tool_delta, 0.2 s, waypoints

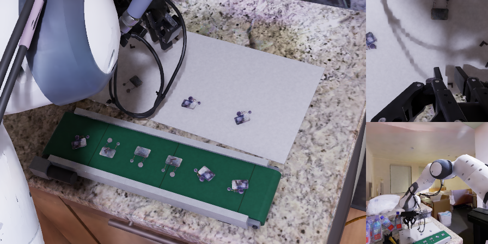R -173 813 687, 0 100 0, -65 0 76, 24. Camera 863, -14 84 52, 99 16 0

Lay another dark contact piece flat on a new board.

R469512514502501497501
